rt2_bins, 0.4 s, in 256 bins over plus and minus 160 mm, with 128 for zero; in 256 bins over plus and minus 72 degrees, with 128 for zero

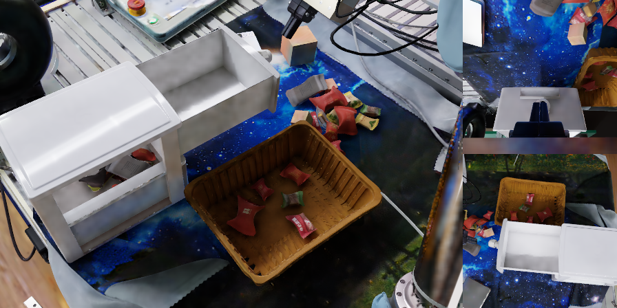R 577 -122 186, 5 60 -80, -100 8 0, 0. Camera 123 411 724, 46 -40 -79, -65 -76 1

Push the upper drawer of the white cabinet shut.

0 127 131 126 128 128 128 255
